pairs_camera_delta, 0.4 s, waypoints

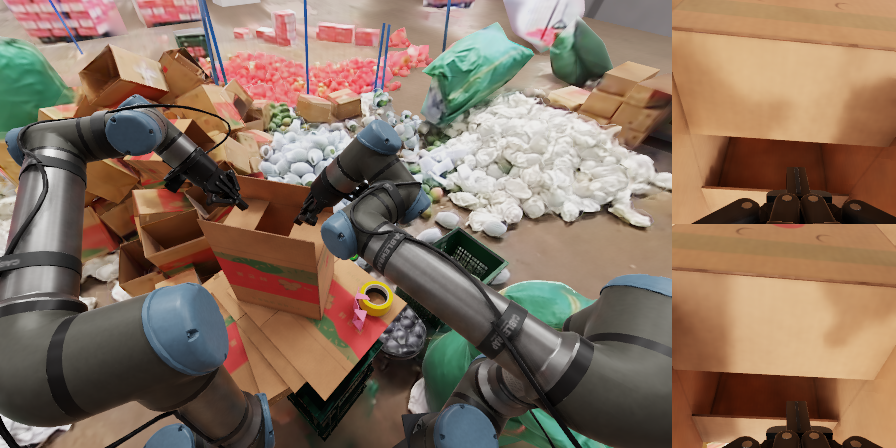R -94 -10 727, -57 51 64, -12 73 -68, 1. L -250 -48 763, 57 61 55, 12 -72 68, 0. Camera 1645, 1 -68 -73

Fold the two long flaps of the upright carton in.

R: position x=+2 y=-28 z=+5 rotation rx=+0.0 ry=+0.1 rz=+0.1 grip=-1 | L: position x=-2 y=+5 z=-29 rotation rx=-0.1 ry=-0.4 rz=+0.6
